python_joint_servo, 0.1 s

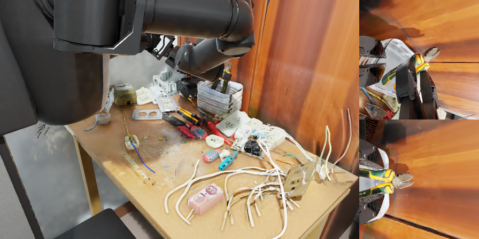R joints 98 -169 -59 -83 -110 -21 -56, 615 50 134, 85 11 -51, 13 -99 0, 46. L joints -20 17 -9 -93 -11 39 -56, 579 119 112, 50 -66 -56, -80 -60 -1, 7. Camera -183 -643 595, 54 65 -53, 77 -64 0
right.servo_j([1.712, -2.949, -1.038, -1.449, -1.911, -0.370, -0.975])
right.gripper.move(0.046)
left.servo_j([-0.352, 0.293, -0.161, -1.626, -0.185, 0.687, -0.977])
left.gripper.move(0.007)

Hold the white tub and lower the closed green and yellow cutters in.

right.servo_j([1.769, -2.950, -1.079, -1.403, -1.877, -0.330, -0.962])
right.gripper.move(0.028)
left.servo_j([-0.350, 0.293, -0.161, -1.623, -0.186, 0.696, -0.977])
left.gripper.move(0.006)
